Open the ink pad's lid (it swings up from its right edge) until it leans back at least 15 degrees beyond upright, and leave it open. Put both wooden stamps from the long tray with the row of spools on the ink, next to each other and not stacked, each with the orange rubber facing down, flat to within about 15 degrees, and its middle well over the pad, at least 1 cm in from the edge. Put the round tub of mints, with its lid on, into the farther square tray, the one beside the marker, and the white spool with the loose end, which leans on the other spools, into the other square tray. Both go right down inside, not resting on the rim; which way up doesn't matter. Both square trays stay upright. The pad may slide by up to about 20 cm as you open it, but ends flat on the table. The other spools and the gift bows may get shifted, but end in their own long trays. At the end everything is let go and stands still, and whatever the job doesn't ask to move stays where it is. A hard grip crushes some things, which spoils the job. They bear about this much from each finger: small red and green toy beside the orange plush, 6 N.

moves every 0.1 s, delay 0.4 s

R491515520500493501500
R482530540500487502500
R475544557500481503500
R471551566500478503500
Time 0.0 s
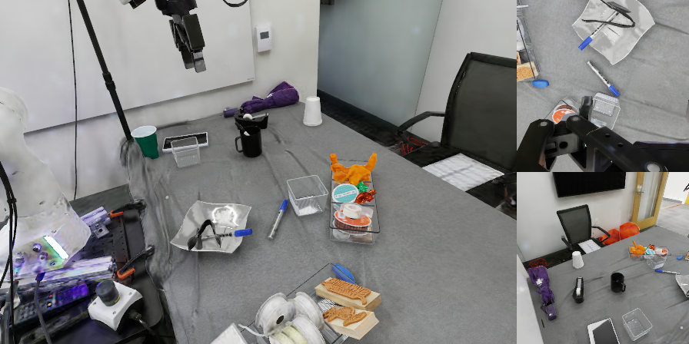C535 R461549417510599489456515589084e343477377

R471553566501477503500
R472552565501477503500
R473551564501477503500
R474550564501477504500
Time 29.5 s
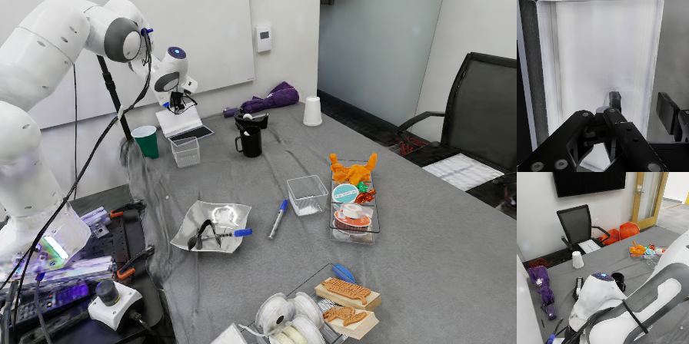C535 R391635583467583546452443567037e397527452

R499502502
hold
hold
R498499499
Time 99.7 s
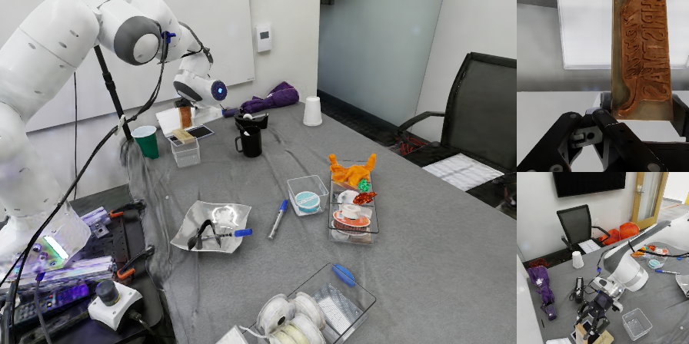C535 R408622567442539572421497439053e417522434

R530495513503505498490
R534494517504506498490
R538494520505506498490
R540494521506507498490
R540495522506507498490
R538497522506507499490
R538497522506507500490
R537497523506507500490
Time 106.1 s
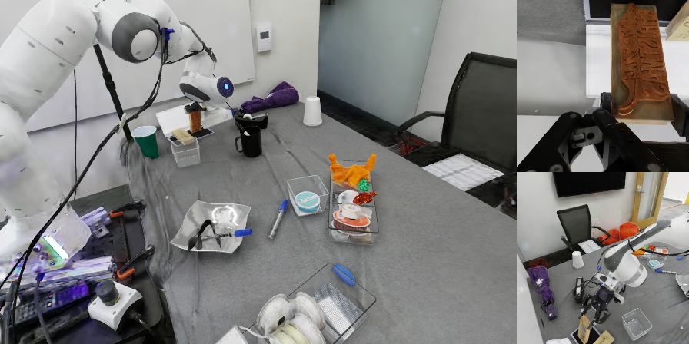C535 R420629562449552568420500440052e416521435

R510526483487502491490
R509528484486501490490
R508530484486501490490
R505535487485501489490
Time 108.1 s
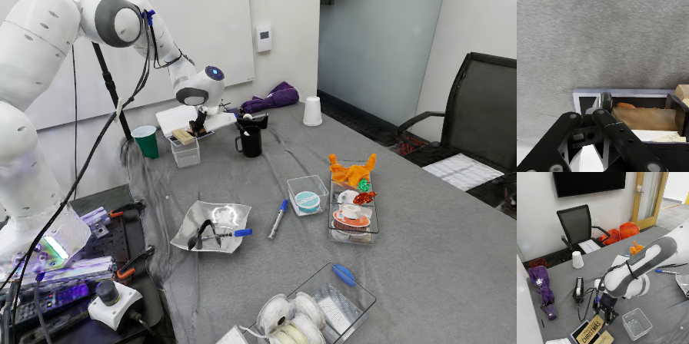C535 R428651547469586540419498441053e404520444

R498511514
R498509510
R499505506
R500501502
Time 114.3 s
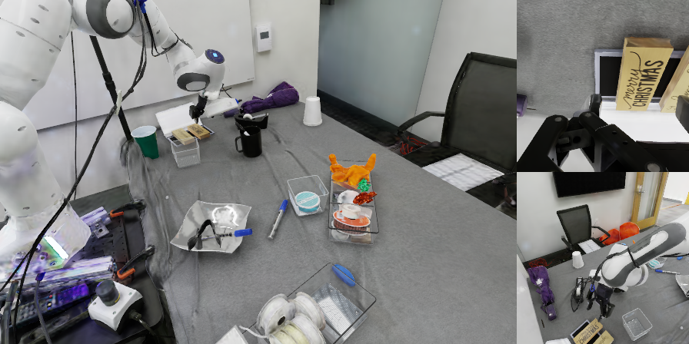C535 R431630551470585543419500442070e401510439

R535483408486515505500
R536488411486515505500
R535489414486515506500
R535487417487516506500
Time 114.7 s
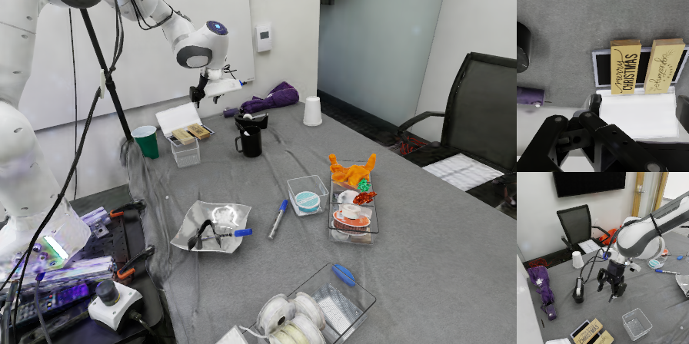C535 R442613532471588538413493451070e397497428

R534486418487516505500
R533486419487516505500
R530488418488515505500
R527489419488515506500
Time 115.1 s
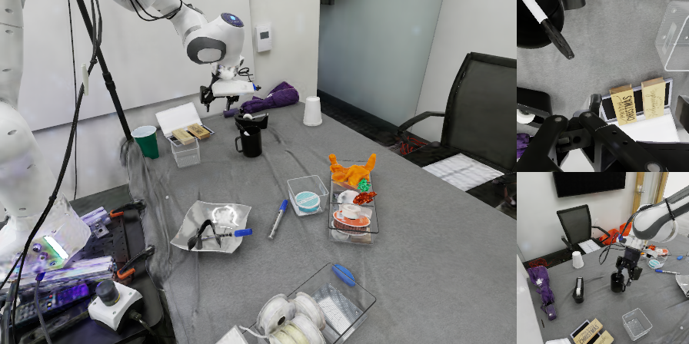C535 R457611508472591530407482468070e398492419

R524491417488515506500
R523492417488515506500
R520493417489515505480
R519493418489515504480
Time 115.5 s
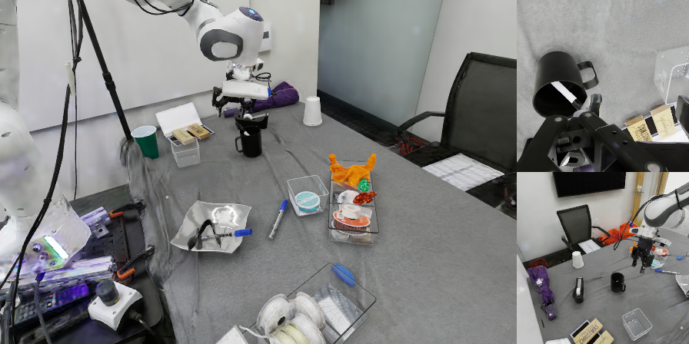C535 R470608484472593522404474487070e399490413

R516494418493516500483
R514495418496516496491
R508497417498516493500
R504499416499517491500
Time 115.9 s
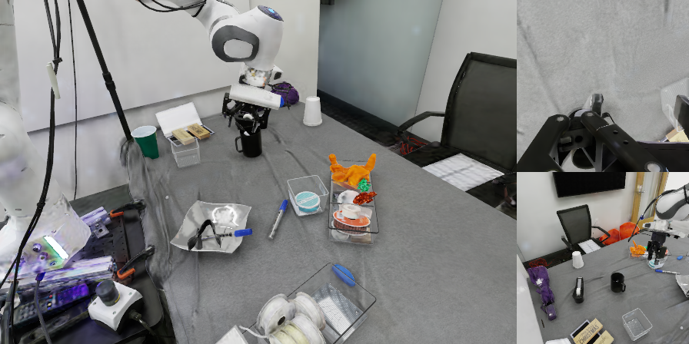C535 R480607458470594515405469506058e401488408

R500500415499517490500
R497501416499516489500
R494502416499516489500
R492503417500515489500
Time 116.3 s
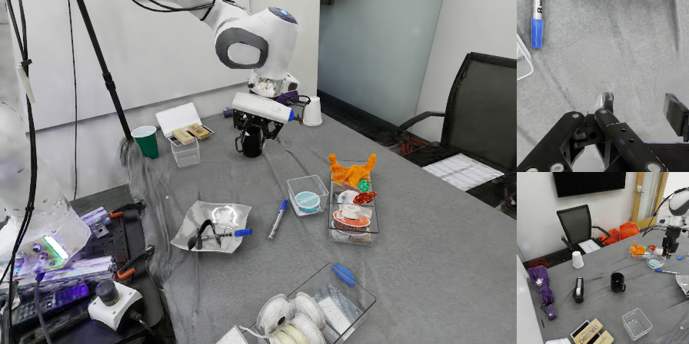C535 R488607433477596515407474524050e400486401

R490504418500514489500
R490505418500513489500
R489506418500513489500
R490506419500512489500
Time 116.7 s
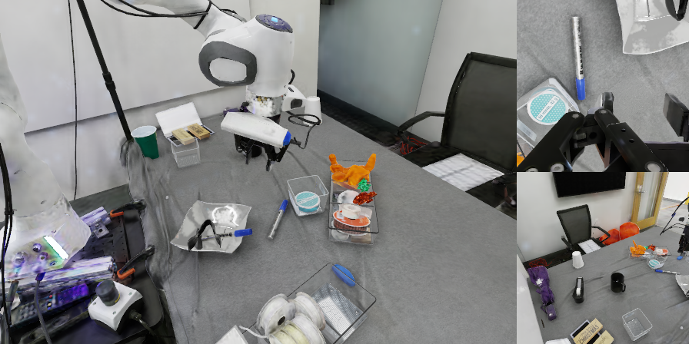C535 R491609406489598515411483543050e397483393

R491506420500513489500
R492506422500513489500
R493506422500513488500
R495508422500513488500
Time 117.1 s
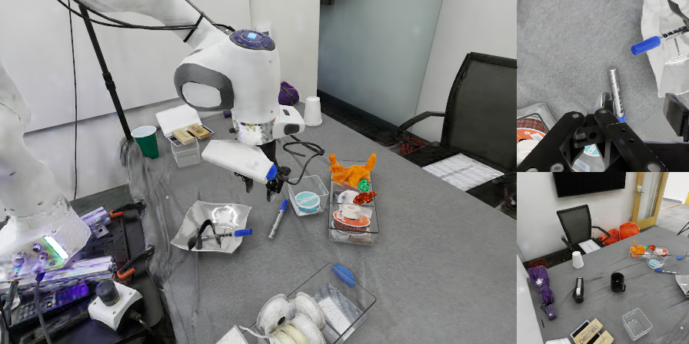C535 R491611378500599513418492557050e394481387

R496510422500513489500
R497513422499512490500
R498522437499509492500
R501529452498506494500
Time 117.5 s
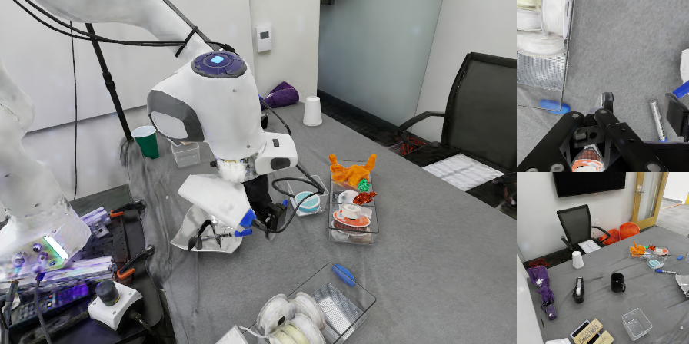C535 R491613353512599511428501570050e394481382

R503530474498503496500
R504529489
R504521498
R503512500
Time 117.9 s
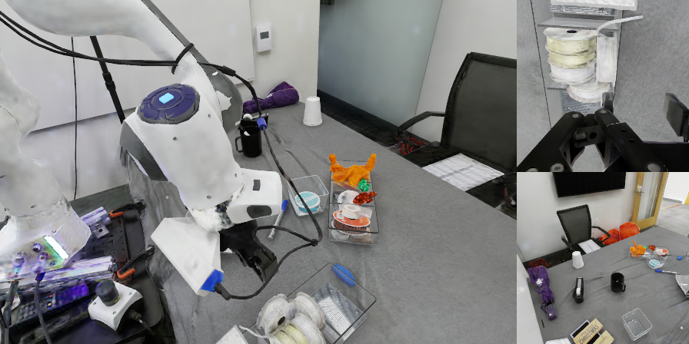C535 R489616331522597509439507579050e398483378

R502505498
R501501497500498498500
R500500497500498498500
R499501498
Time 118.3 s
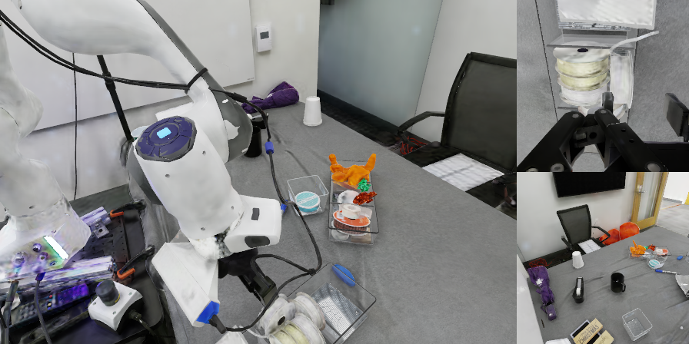C535 R490623329522597507440507580050e403486378

R499501499
hold
hold
hold
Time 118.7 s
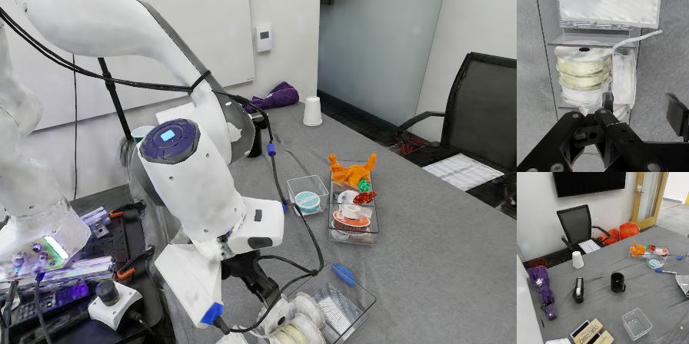C535 R491623329523597508439508579050e404487377

hold
R498500501
R498500501
R498500500
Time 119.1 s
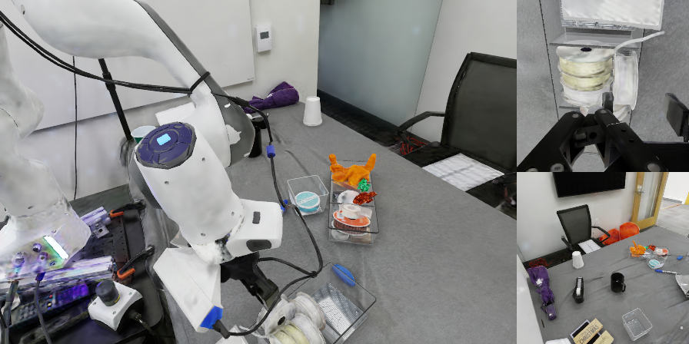C535 R491623328523597508439509578050e404487377

R498500500
R498500500
R498500500
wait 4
R502510500501499500500
R505520500503497501500
R505521500502497501500
R508526498502497502500
R511526498502497502500
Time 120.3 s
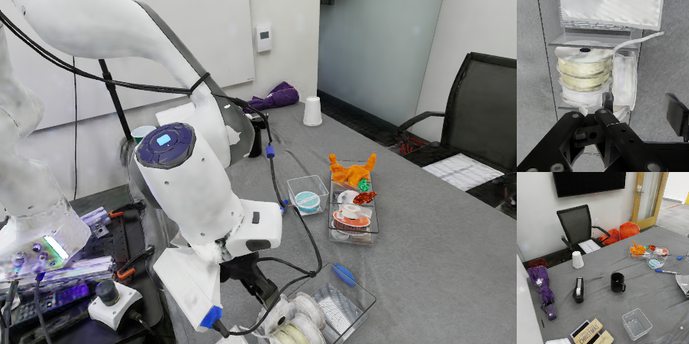C535 R491624329524597508439509578050e405487377

R513523498502498501500
R514522498
R513520498
R513517498
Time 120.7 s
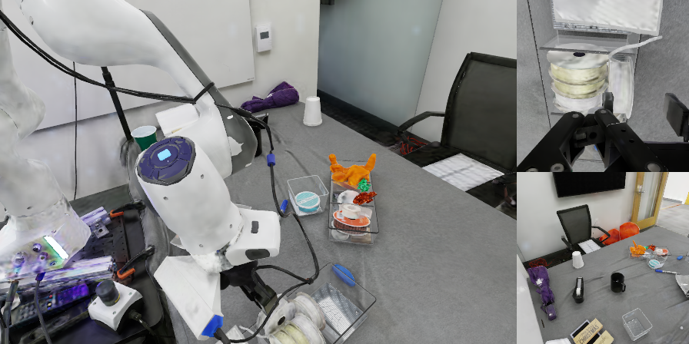C535 R490629329523597510437507577050e407489376

R511513498
R511512498
R511512498
R511513498
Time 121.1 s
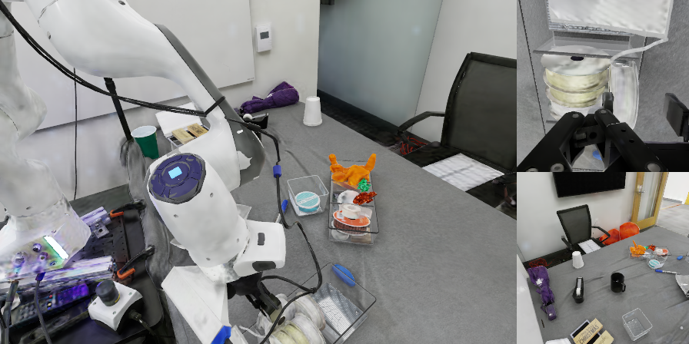C535 R491634329522597511436506577050e411492375

R511514498
R510513497
R510510497
R509508497
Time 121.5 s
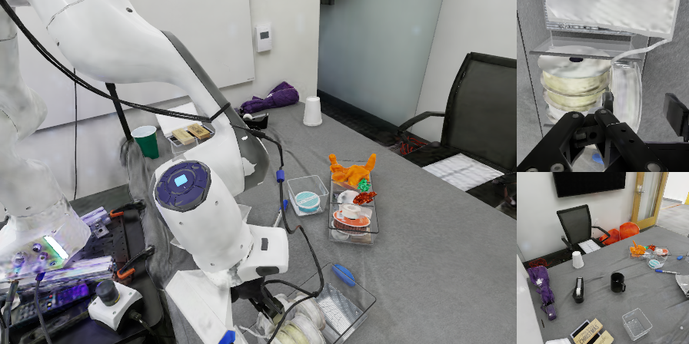C535 R492636330522597512436505577050e413494375

R509506497
R508505498
R508505498
R507504498
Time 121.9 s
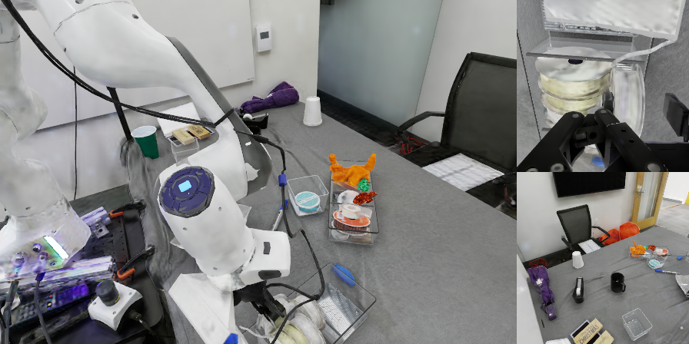C535 R492638330522597512436505577050e414495374

R505504498
R503503499
hold
hold
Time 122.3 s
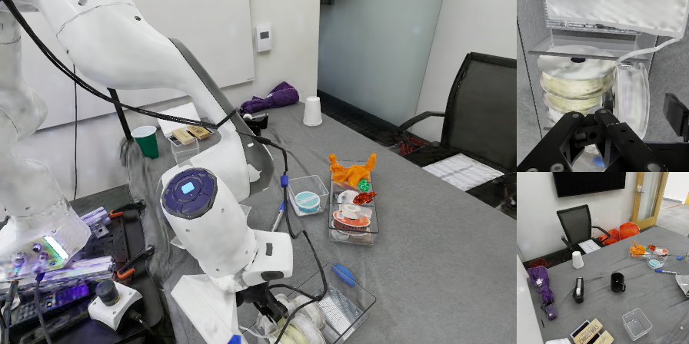C535 R494639329522597512436505577050e415496374

R499498501
R499498501
R499498501
R499498501
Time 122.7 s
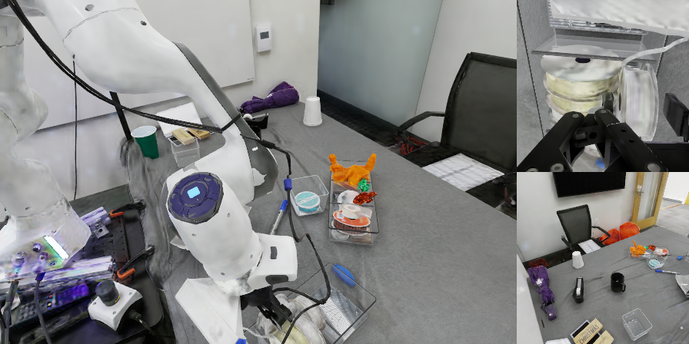C535 R495640329522597511436505577050e416497374

R499498501
R499498501
R499498501
R499498501
R499498501
R499498501
R499498501
R498498501
R498498501
R498499501
R498499501
R497500501
R497500501
R498500501
R498500501
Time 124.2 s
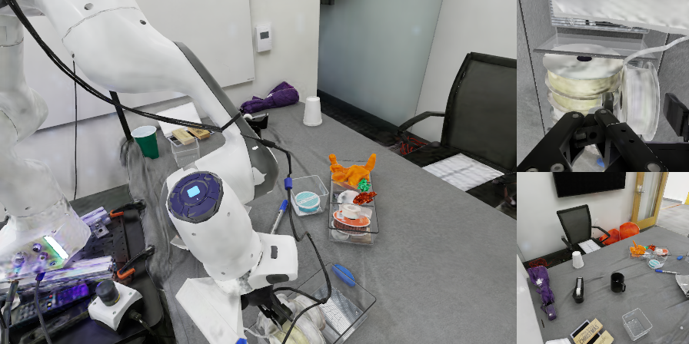C535 R495639329522597512436506577050e416496374

R499500501500499501460
R499500500500499501460
R500500500500499500460
R500500499500500500462
R500500499500500500470
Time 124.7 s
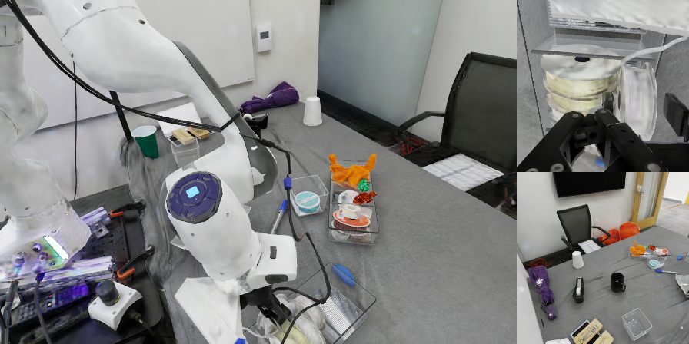C535 R495639329522597512436505577047e416496374

R499501499500500501475
R499501499500500501475
R499501499500500501475
hold
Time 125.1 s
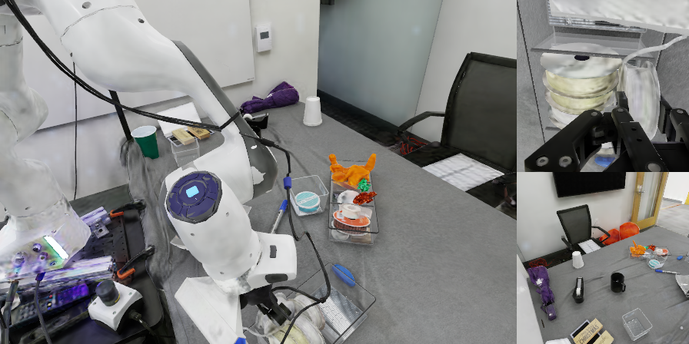C535 R495639329522597512436505576026e416496374

hold
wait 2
R501486499
R501470499
R502444500
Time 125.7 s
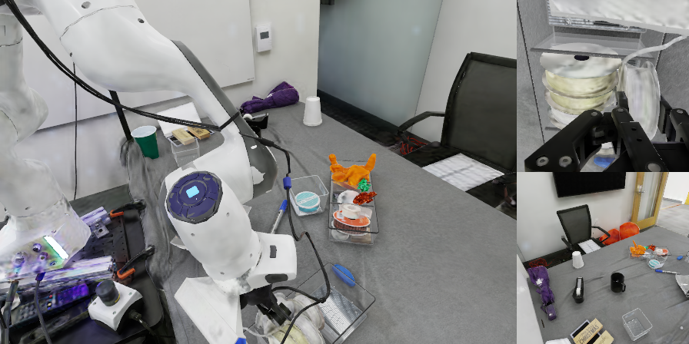C535 R494639329522597513435505576026e416496373

R503422503
R501418521500503499490
R497422539500506501490
R493447558501508504490
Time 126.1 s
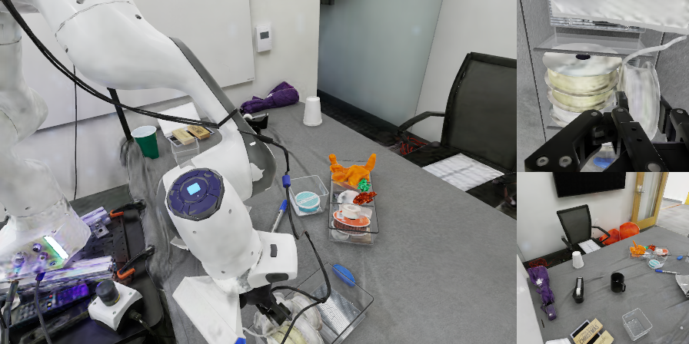C535 R494635328519597512435504576026e412493374

R492469569501510506490
R492488574500511507490
R492497574499512508490
R493499576499513508490
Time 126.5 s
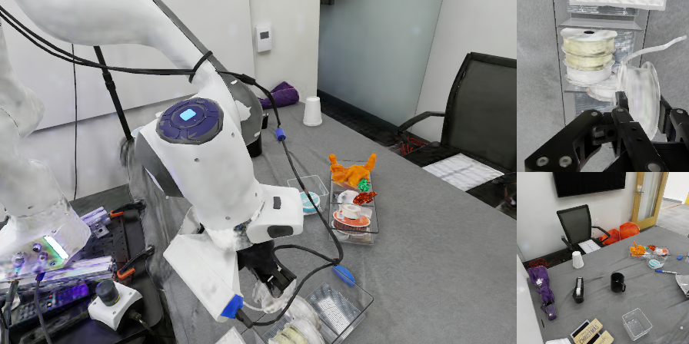C535 R495612333518598511438503578026e401485377

R494497577499514508490
R495495582500514508490
R495493585500515509490
R493493588500515509490
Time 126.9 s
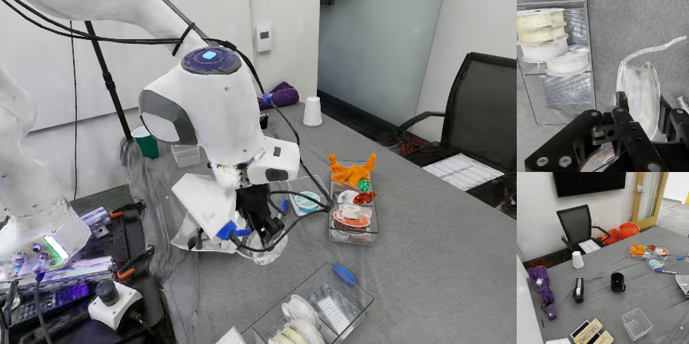C535 R492610354509599508446498584026e393481382

R492493588499516510490
R491493588499516510490
R490493588499516510490
R488494587499516511490
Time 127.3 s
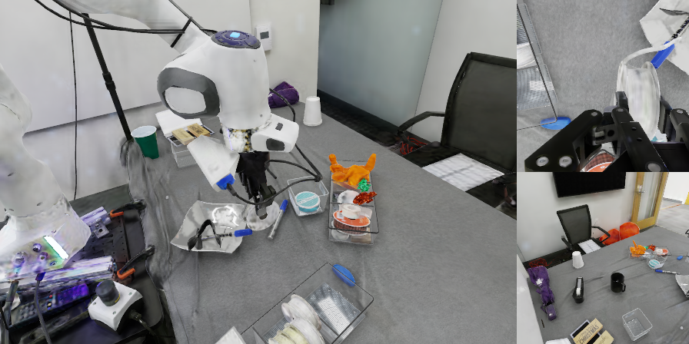C535 R489609379499600507459493591026e390480386

R485496586499516511490
R482499586499516511490
R479501587500517512490
R475504588500517512490
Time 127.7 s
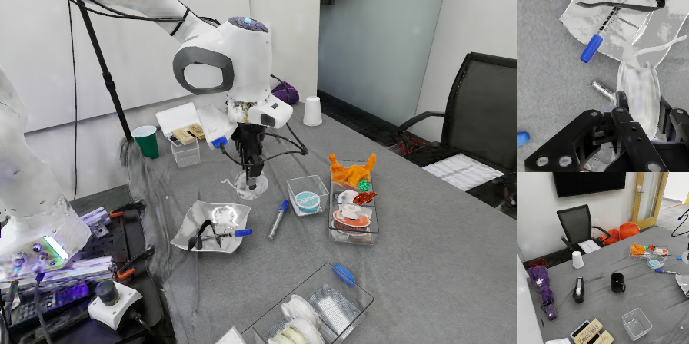C535 R483608405488599507475490596026e389480391

R471505588501517513490
R467506586501517513490
R463506585501518513490
R459506583500518513490
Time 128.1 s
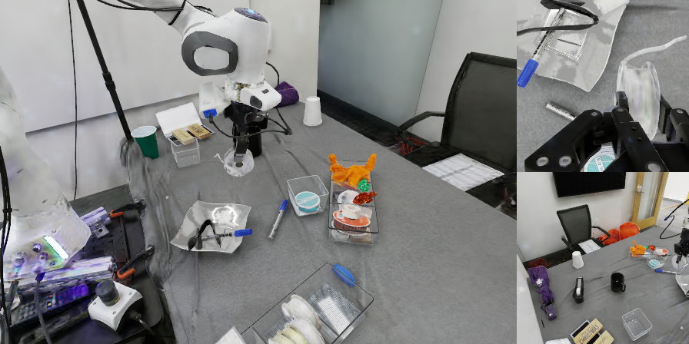C535 R474607428478597508491490599025e389480396

R456506581500517513490
R452506580500517513490
R450506579501517513490
R449506579501517513490
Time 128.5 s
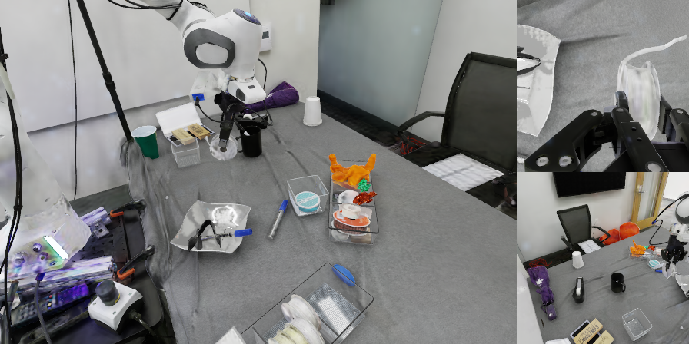C535 R461608451467594512509491599025e390481401

R448506578500517513490
R449507577500517513490
R450507577500517513490
R461514567501515511490
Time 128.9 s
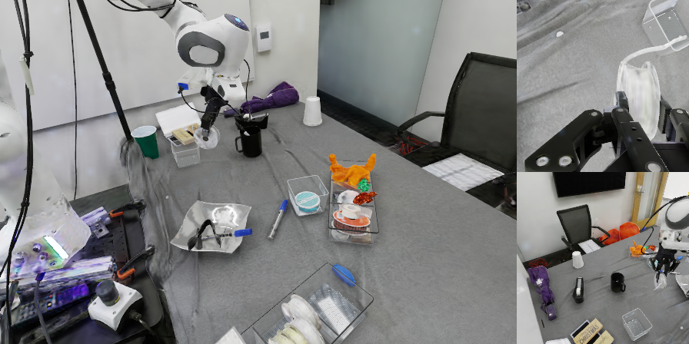C535 R445609472458589517525494596025e389482406

R471522556501513508490
R486525539501509505490
R496526526501507503490
R503518520501505501490
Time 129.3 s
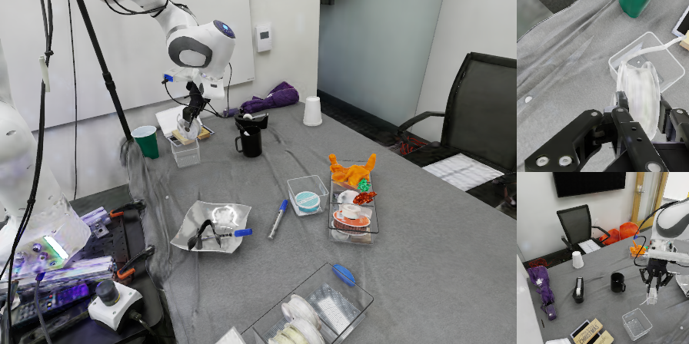C535 R428610491449583523539499592025e389484411

R505511518501504501490
R504505518502503500490
R504503517502503500490
R503503516502503500490
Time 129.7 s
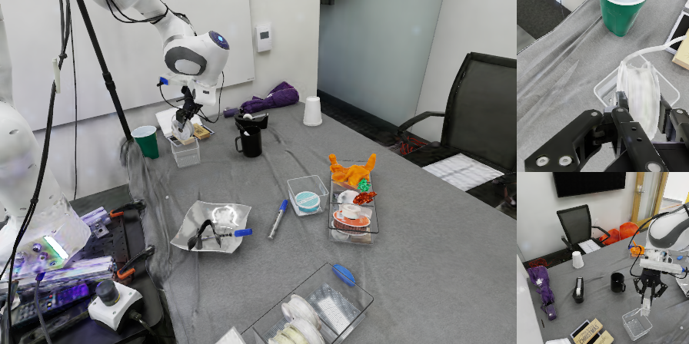C535 R423616496447582524544502590025e390486415

R502503516502503500490
R502504514502503500490
R501504510
R500503506
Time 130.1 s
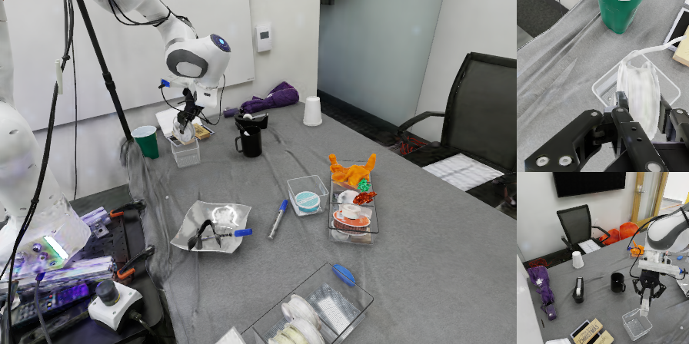C535 R424617497448581525544501590025e391487416

R500501502
hold
hold
R500498499
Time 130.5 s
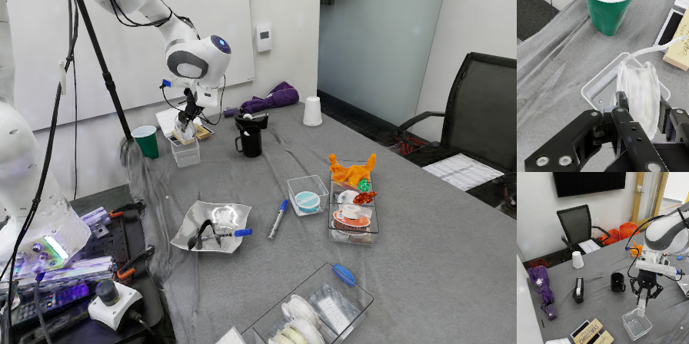C535 R425618501448581527547500588025e392488417

R500498499
R499499498
R499499498
R499499498
R499499498
R499499498
R499499498
R499499498
R499499498
R499499498
R499499498
R499499498
R493506501
R487513505
R483522507
R482529509
R488536507
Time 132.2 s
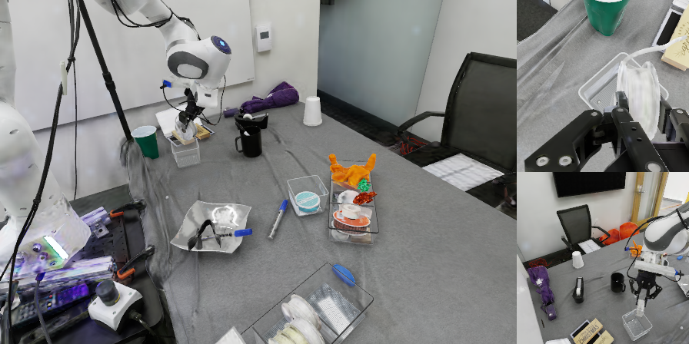C535 R425618501448581528547500588025e392488418

R494542505
R499542504
R502540504
R502534505
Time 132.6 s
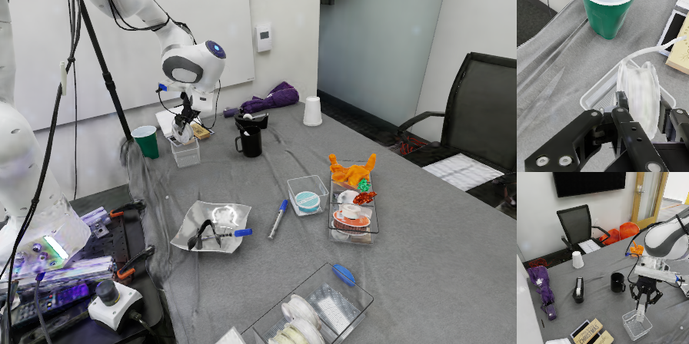C535 R419623502449581528548500588025e392489419

R503524507
R503519509502498501490
R504517510502498501490
R504517510502498501490
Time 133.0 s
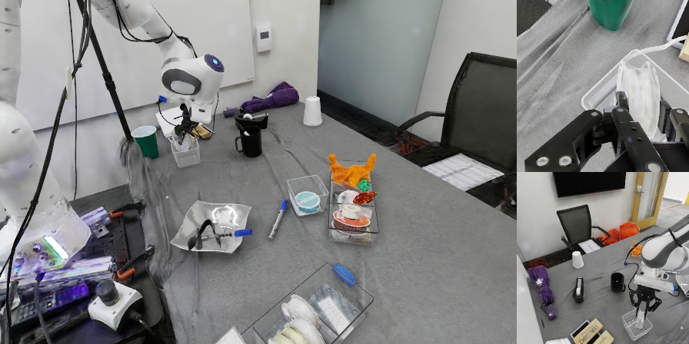C535 R418633501449582527549501587025e395492423

R504518510502497500490
R504518509502497500490
R504518509503497500490
R504517509503498500490
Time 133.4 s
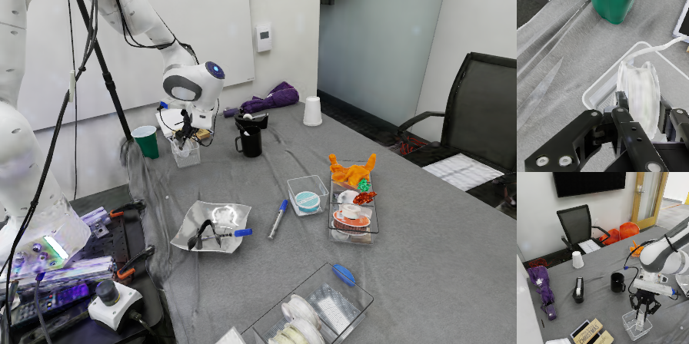C535 R418636501449582527549502587025e397494425

R504514509503498501490
R503512508502498501490
R504509508502497501490
R504508508502497500490
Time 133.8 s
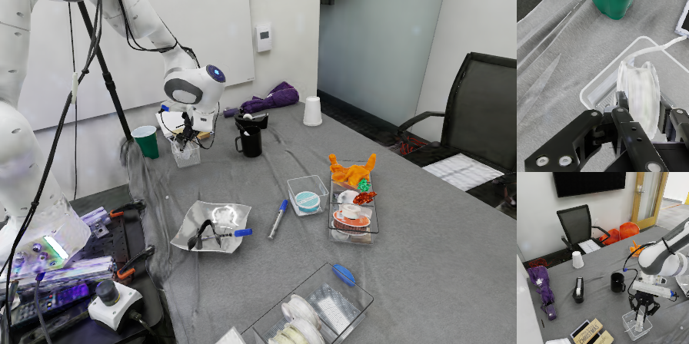C535 R418639501449582527549502587025e398496426

R504507508502497500490
R503507508502497500490
R503507506
R502506504
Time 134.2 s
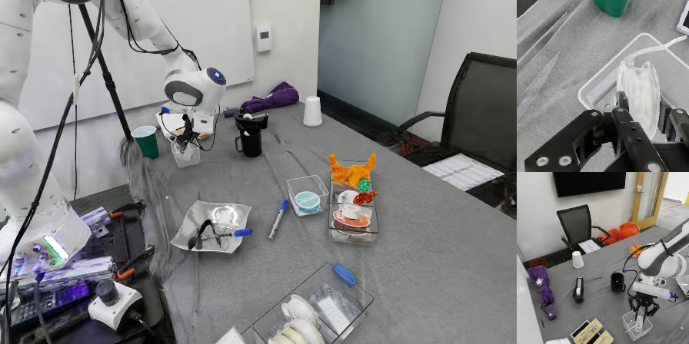C535 R418640501449582527549502587025e398497427

R502504502
hold
hold
R499497498
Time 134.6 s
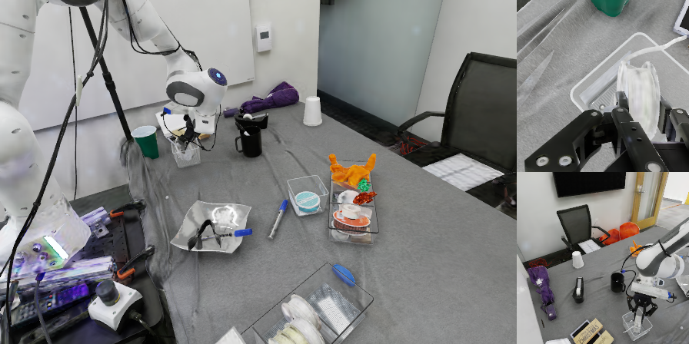C535 R419642503448581527547500588025e399498428

R498497498
R498498498
R498498497
R499498497
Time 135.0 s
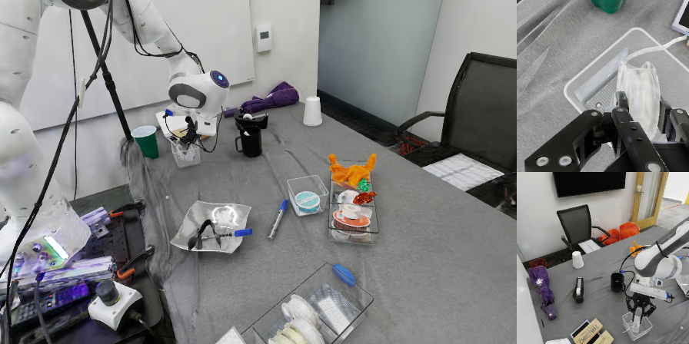C535 R420643504448581528547500588025e400499428

R499498497
R499498498
R499497498
R499497498
R499497498
R499498498
R498499498
R498499498
R499500498
hold
